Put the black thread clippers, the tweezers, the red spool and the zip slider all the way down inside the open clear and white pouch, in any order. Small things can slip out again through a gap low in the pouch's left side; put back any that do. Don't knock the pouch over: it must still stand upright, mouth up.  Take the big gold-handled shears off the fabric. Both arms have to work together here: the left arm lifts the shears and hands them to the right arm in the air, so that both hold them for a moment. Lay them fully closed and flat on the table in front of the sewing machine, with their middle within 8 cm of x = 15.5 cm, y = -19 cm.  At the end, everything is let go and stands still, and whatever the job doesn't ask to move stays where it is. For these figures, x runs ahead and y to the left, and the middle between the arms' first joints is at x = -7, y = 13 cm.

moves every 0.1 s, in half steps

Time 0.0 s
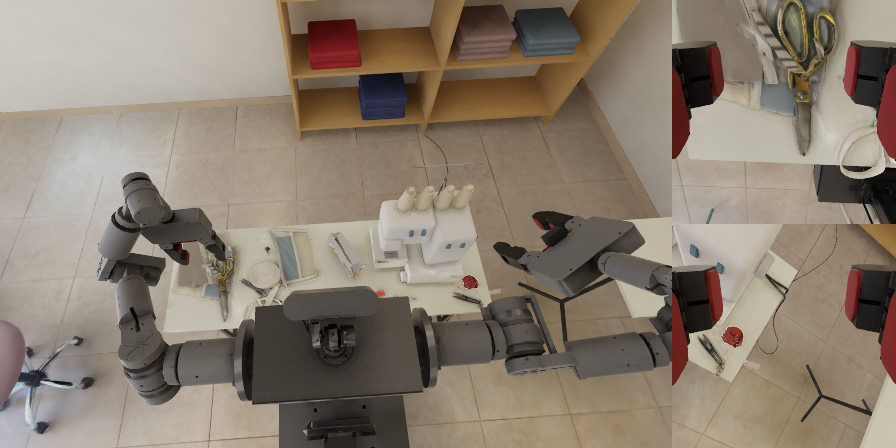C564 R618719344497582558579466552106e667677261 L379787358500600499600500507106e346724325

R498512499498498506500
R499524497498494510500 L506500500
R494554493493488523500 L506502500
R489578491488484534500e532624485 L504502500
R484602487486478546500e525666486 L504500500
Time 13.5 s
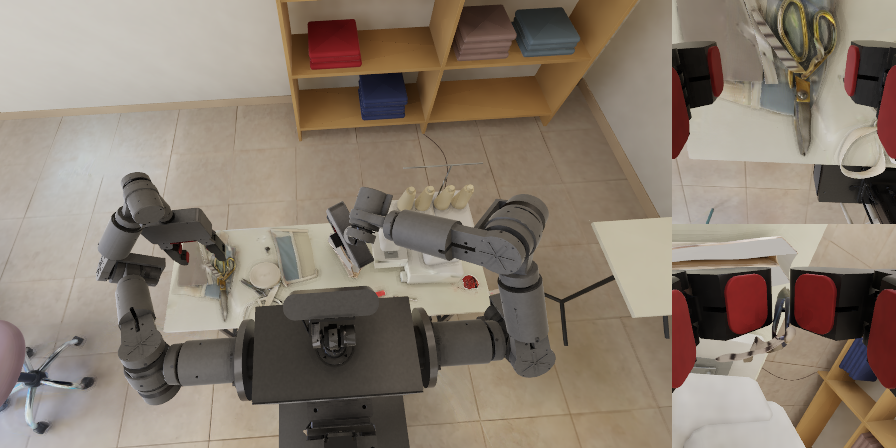C564 R498774371491589544454457578002e564640302 L379787358500600499600500507106e346724325

R492542488
R496534494
R499526497e495510517
R498514499e501506518
hold
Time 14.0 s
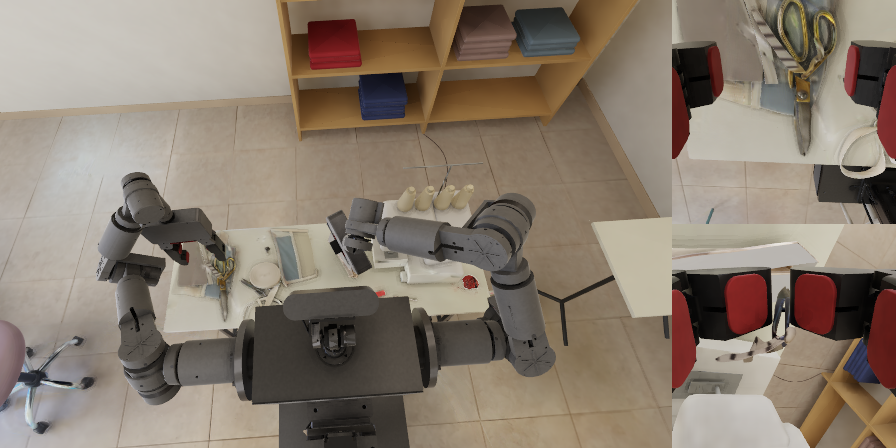C564 R498782369491590543454458578002e561642304 L379787358500600499600500507106e346724325

R500494500500500500533
R501490498500500500533
R500486500500500500540
R499482502500500500518
R498478506500500500532
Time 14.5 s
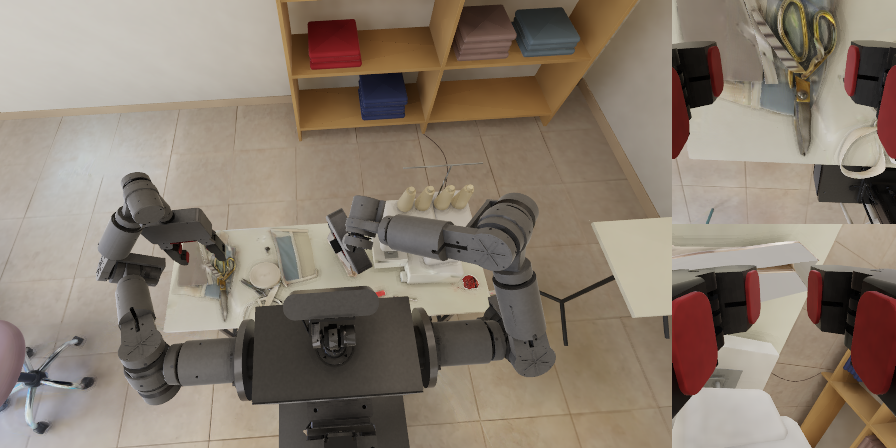C564 R498779369491590543454458578066e563641304 L379787358500600499600500507106e346724325

R495476507500500500529e515500517
R495472507500500500531e518500520
R494466509500500500533
R498468506500500500506
R499472502
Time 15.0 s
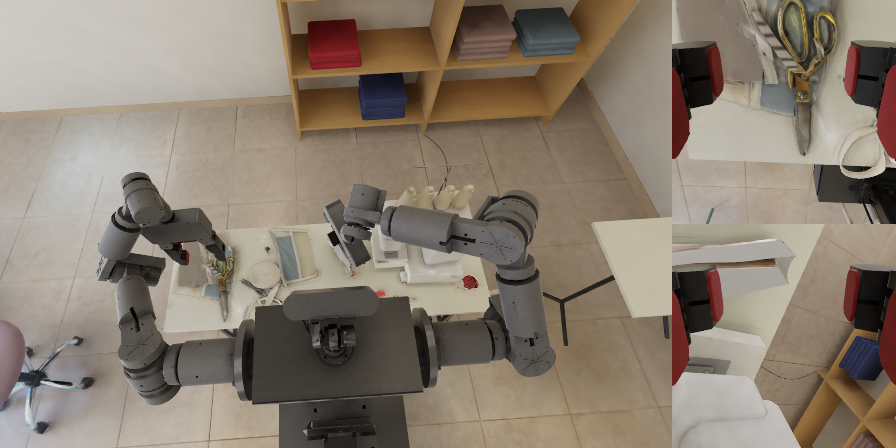C564 R497770371491590543454458578106e566641306 L379787358500600499600500507106e346724325

R499480502
R500488500
R502494501
Re505502509
Re504502510
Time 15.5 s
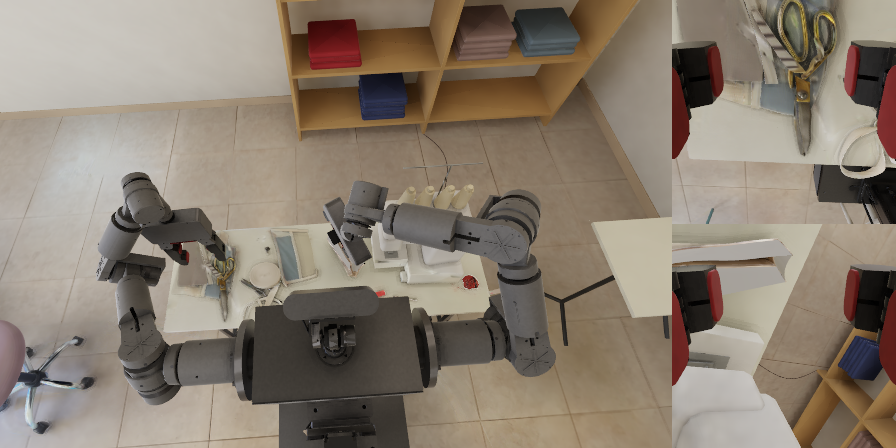C564 R497768371491590543454458578106e567640306 L379787358500600499600500507106e346724325

hold
hold
hold
R503500486493502506500
R505498472487504512500
R513496443469508524500
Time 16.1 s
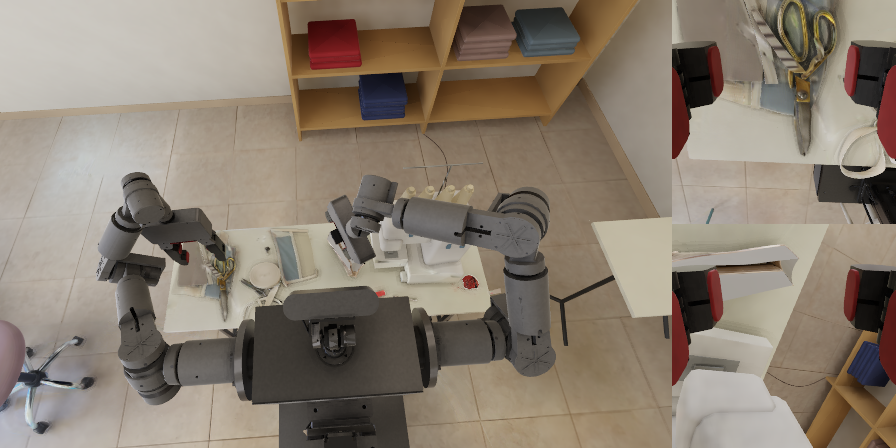C564 R498767367486592536459461582106e577641310 L379787358500600499600500507106e346724325

R521496418453510535500
R532492401443514544500
R541492389437518550500
R565490405444522548500
R588488422452522543500
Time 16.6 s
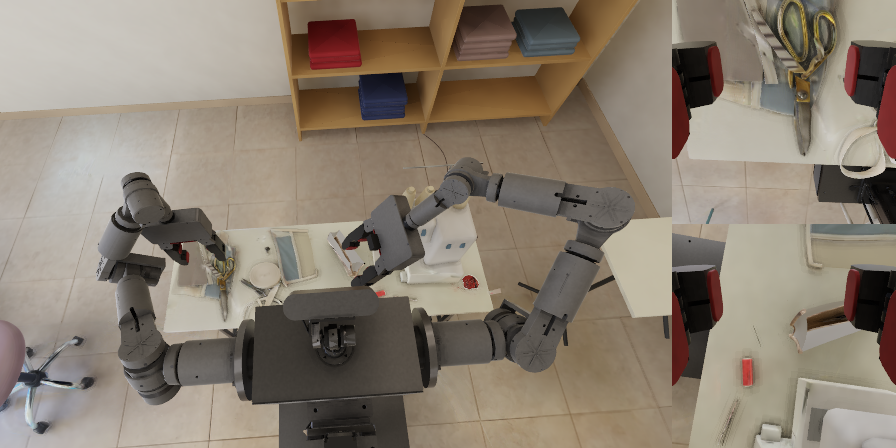C564 R510766340450586493481496598106e627654323 L379787358500600499600500507106e346724325

R606494437465520533500
R620494460474522526500
R626498472481520520500
R627500480486520518500
R622518481495526524500
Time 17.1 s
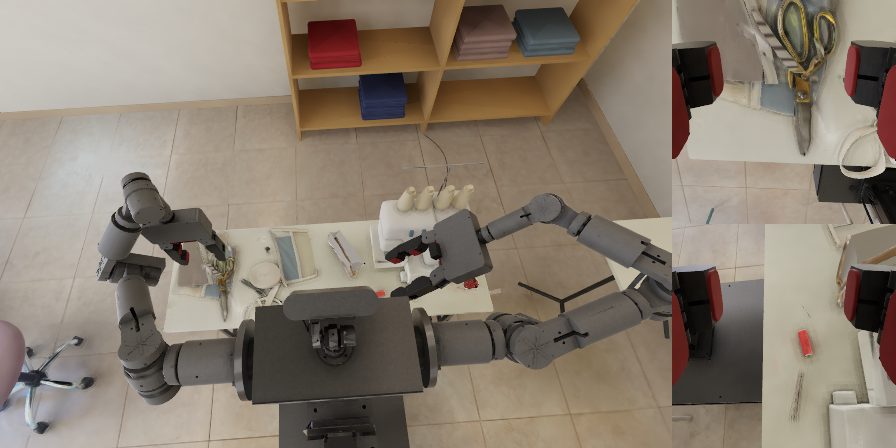C564 R543766331430571490498513599106e665679293 L379787358500600499600500507106e346724325

R618536481499532530500
R588566480506536537500
R557586482515540543500
R526598485521542543500e441648301
R501602487523540544500e406682328
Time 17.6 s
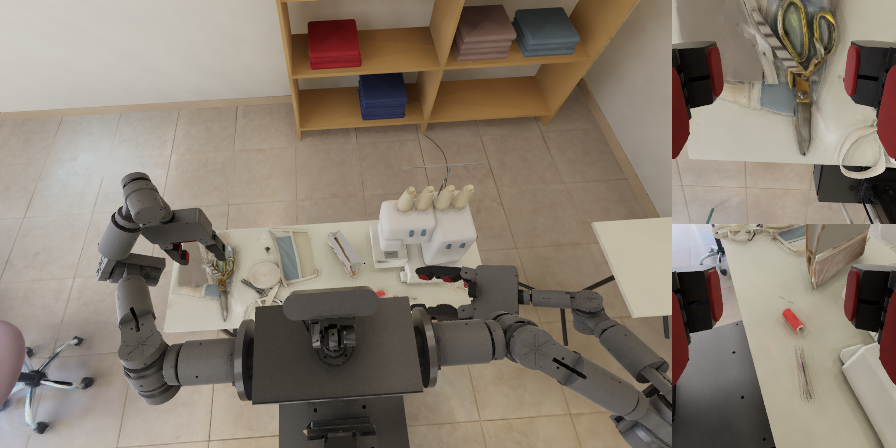C564 R560787325411540523528506596106e665712240 L379787358500600499600500507106e346724325

R490600492526538541500
R484598491525536540500
R484582496517524528500
R487564501509512515500
R494540504504504506500
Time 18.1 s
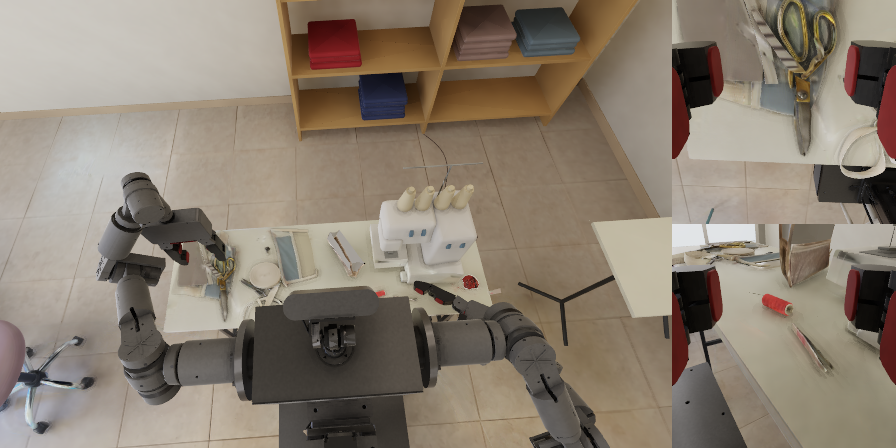C564 R558810323413513547547501588106e641747224 L379787358500600499600500507106e346724325

R495524502
R496512498e487516501
Re488508497
hold
hold
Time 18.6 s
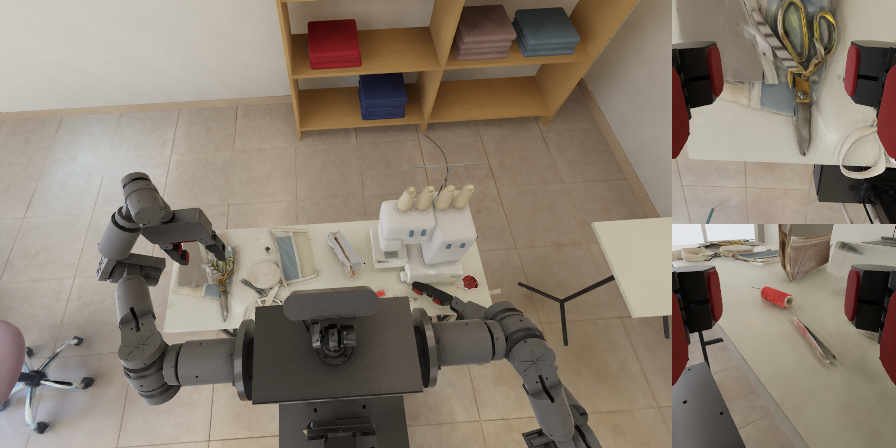C564 R557812323413512547547500588106e639751225 L379787358500600499600500507106e346724325

hold
R501504503500500500460
R501508503500500500460
R504512506500498500485
R505516509500496500487
R507518514500494500514
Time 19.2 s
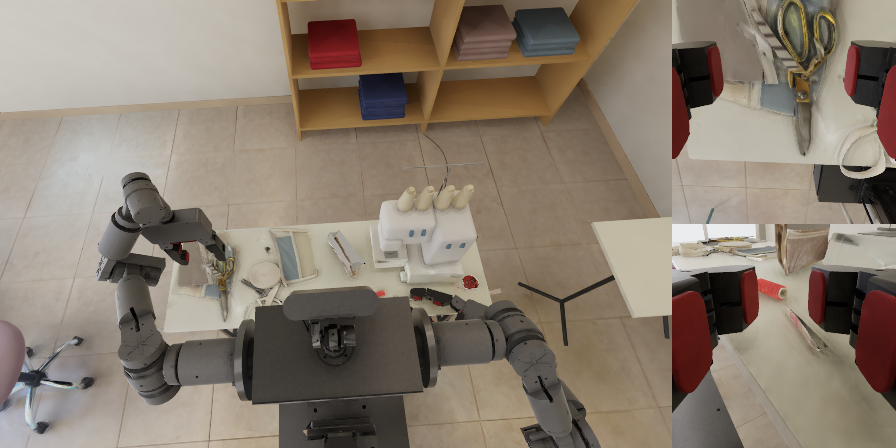C564 R558815325412512546546500589048e640754229 L379787358500600499600500507106e346724325

R508520516500492500500
R508520516500492500500
R508518516500492500507
R507512514
R503508508502496501500
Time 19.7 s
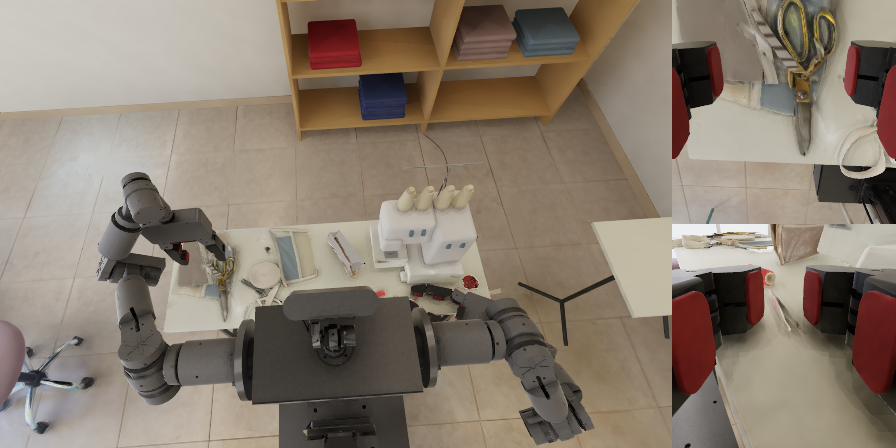C564 R561820330409512540541500591038e643759238 L379787358500600499600500507106e346724325

R501506503
R501506498500500500506
R500504500e491506496
R500506500
R499506497
